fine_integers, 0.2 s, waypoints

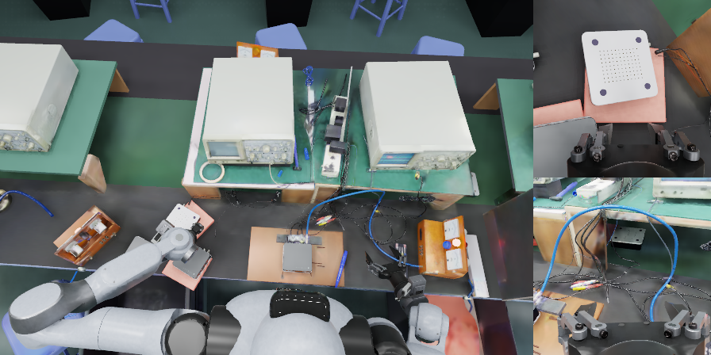R 301 -326 158, 80 22 -56, 27 -96 0, 90. L 345 337 76, 38 3 -93, 77 -56 29, 48. Camera 29 45 1307, 42 3 -91, 6 -100 0
30105,-32553,15807,-26443,-3629,-13973,8980,34455,33698,7572,25970,13828,5307,4768

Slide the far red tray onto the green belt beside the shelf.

30104,-32553,15807,-26443,-3629,-13973,8980,34556,33153,7359,26432,13842,5255,4006
